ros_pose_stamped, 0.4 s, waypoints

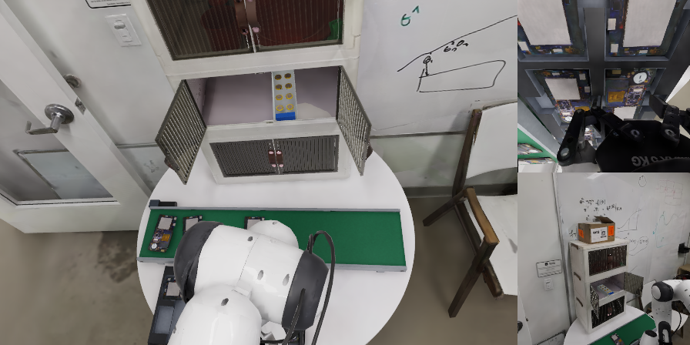R 332 109 23, -5 34 -94, -100 -6 3, 83. Camera 166 -185 1166, 50 20 -84, 14 -98 -15
pose: {position: {x: 0.3318, y: 0.1090, z: 0.0232}, orientation: {x: -0.717, y: 0.675, z: 0.135, w: 0.110}}
gripper: {position: 0.0834}

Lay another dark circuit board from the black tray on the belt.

pose: {position: {x: 0.3308, y: 0.1087, z: 0.0260}, orientation: {x: -0.717, y: 0.675, z: 0.136, w: 0.110}}
gripper: {position: 0.0400}
